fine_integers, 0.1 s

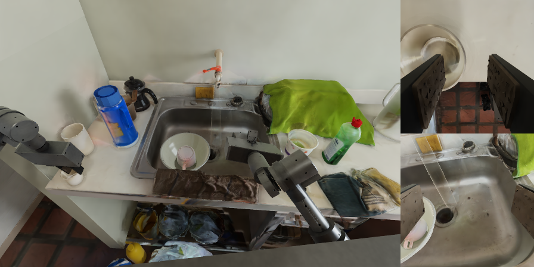R 522 -201 168, 86 -15 -49, -23 -96 -12, 75. L 517 413 82, 17 -3 -98, -17 -98 0, 36. Base. Head -6 45. Camera 84 -7 657, 70 -6 -71, -9 -100 -1
52207,-20130,16846,26652,-4161,15859,7463,51682,41311,8163,30981,-2688,2773,3555,0,0,0,-1033,7859

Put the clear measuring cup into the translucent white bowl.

52213,-20143,16844,26663,-4182,15842,7522,52224,41179,6333,30980,-2685,2788,3417,0,0,-1,-1036,7847
